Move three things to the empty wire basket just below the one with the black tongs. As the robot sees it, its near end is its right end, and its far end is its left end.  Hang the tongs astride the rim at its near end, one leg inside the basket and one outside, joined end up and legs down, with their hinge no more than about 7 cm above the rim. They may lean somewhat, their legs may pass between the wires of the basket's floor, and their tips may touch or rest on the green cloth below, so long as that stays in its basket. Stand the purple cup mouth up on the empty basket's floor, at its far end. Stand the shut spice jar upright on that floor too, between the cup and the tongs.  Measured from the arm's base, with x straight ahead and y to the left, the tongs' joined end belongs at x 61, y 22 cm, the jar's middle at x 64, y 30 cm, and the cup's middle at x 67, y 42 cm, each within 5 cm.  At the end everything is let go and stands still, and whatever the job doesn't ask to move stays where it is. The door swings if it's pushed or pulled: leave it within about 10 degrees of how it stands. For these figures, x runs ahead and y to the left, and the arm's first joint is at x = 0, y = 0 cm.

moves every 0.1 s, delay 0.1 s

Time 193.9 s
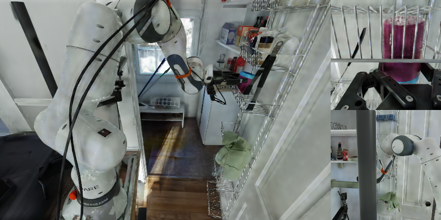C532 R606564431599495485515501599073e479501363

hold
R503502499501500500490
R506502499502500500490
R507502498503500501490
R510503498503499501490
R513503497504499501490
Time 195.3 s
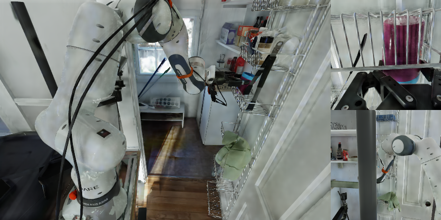C532 R608565429599498485515495599073e480501362

R505500504499499499516
R504500504499499499516
R503501504499500499512
R502502503
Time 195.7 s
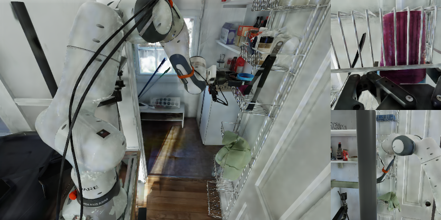C532 R609565429599498485515494599088e480501362

R501502502
R501501501
hold
hold
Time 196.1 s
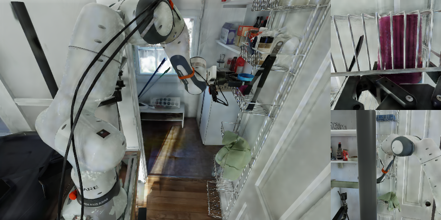C532 R610566430599498485514495599088e481502363

R499498499
R499499499
R499499499
R499499499
R499499499
R499499499
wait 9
R484498500
R469496499
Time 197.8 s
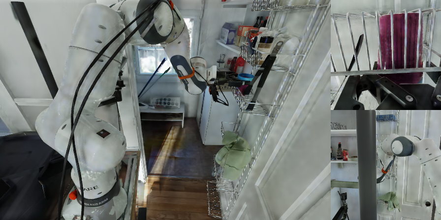C532 R610565430599497485515495599088e480502363

R468496499
R460491492500500502500
R456486484500500503500
R456484478500500504500
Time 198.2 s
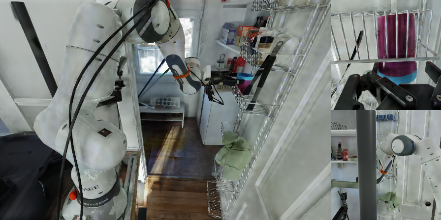C532 R603564432599495486514497599088e477500362

R450476468501500506460
R445469460502500508460
R451461448507500509460
R458455439512499509475
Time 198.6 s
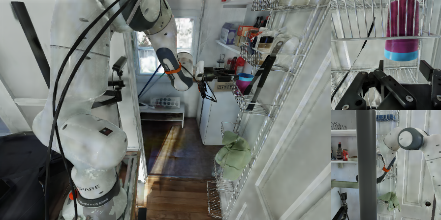C532 R592558428599497486514496599063e471492354

R467453432516499510490
R473455431518498511500
R477457430520497511500
R478458431521497511500
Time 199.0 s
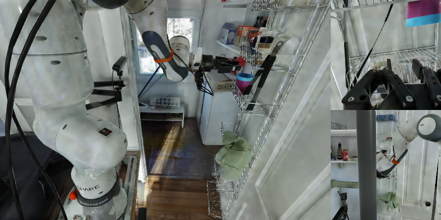C532 R584542412599504486514485598045e462482333

R477460432521497511500
R476460434522497510500
R477460436521497510500
R478460437521496510500
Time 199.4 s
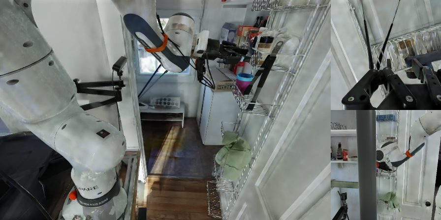C532 R582528394598514489515467593045e451479311

R490469444518496509500
R501477452515496507500
R503491468511497506500
R511502481507498505500
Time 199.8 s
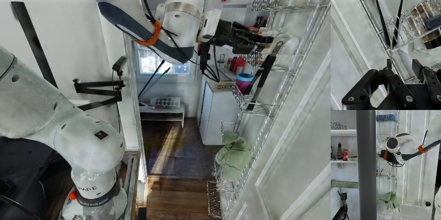C532 R582516378598521494515454587045e443482295

R514507492505498504500
R517507496504498503500
R517505499503498502500
R519504501502498501500
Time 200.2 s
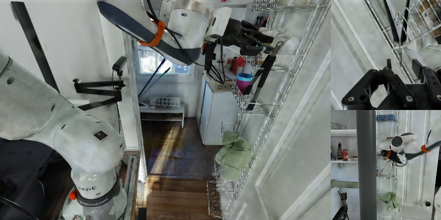C532 R585517373597524495517451585045e443482292

R519503503
R518503504
R517503504
R516502504
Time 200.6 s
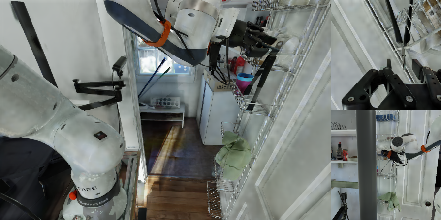C532 R588518372597525495517451585045e444482294

R516502504503498500500
R516502504503498499500
R514502504503498499500
R511501504503499499500
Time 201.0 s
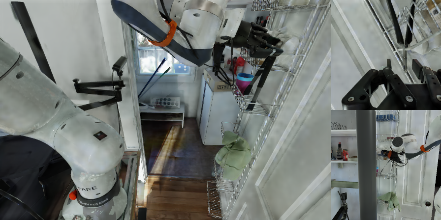C532 R592519372597525495517452586045e446481296

R508501504503499500500
R506500505503498499500
R505500504504498500500
R505501504504498500500
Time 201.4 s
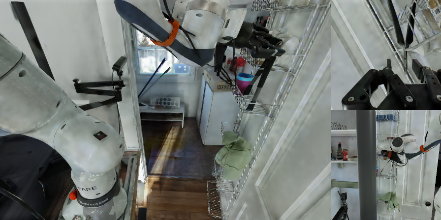C532 R593519372597525495517452586045e447481297

R505501503503499500500
R504501502
R502500502
hold
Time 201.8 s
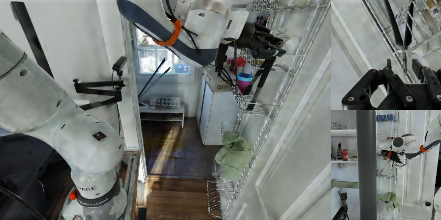C532 R594519372597526497516449585045e447481298

hold
hold
hold
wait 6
R499500500500500500460
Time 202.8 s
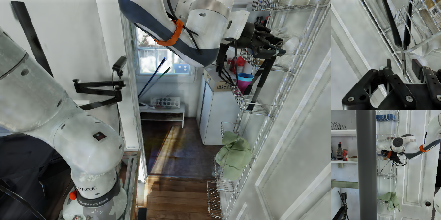C532 R594519373597525497516449585045e448480298

R499500500500500500460
R499500500500500500460
R499500500500500500472
R499500500500500500488
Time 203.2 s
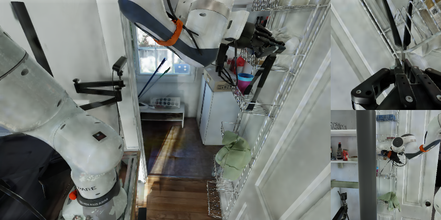C532 R594519373597525497516449585009e448480299

R499501497500501500495
R499501497
R499501497
R499501497
R499501497
R499501497
R499501497
R499496496
R499491494501502499496
R498488493501502498496
R497485492502502497496
R496485493501502495496
R495484493501502493496
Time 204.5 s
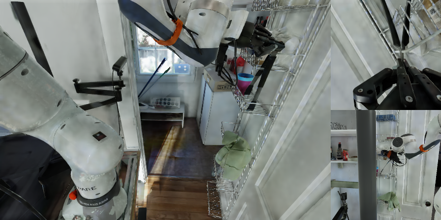C532 R594519373597525497516449585005e447480299

R493484493500501489496
R492484494499501487496
R490485494498500487496
R489486495498500487496
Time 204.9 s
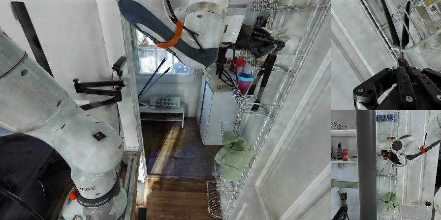C532 R593518373599516496512449585005e447480299

R490487495499500489496
R490487495499500491496
R492488495498501495496
R492488496497501497496
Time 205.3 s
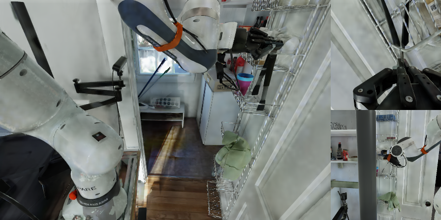C532 R592517374600507496507450586005e446480299

R493487497494502499496e497502490
R494487498490502500496e497502492
R494486498489503501496
R495486499489503501496
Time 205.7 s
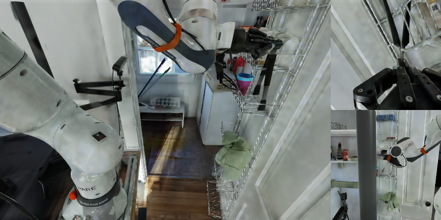C532 R592516374600505494507454588005e446480299

R495486498492503501496
R496486498494502501496
R497485498496502502496
R497484498497502502496
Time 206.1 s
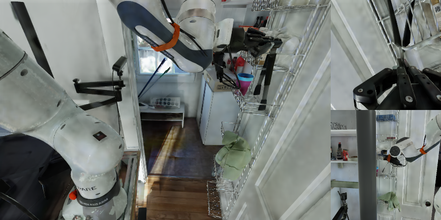C532 R591516374600505493509460591005e446480299

R497482498497502502496
R497480498497501501496
R497476495497501502496
R496473493498501503496
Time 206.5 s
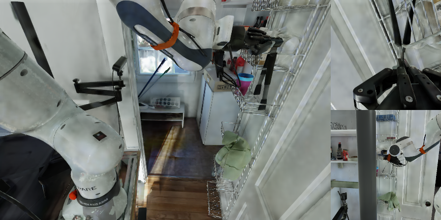C532 R591515373599506491510461592005e446480299

R495466486499501506496
R493460479500500508496
R492450469501500508496
R491438460503500508496
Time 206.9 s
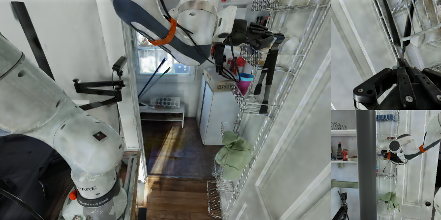C532 R591511372599512490514463592005e445481297

R490436458504498508496
R489441465504496508496
R491442471504495507496
R492441474504495507496
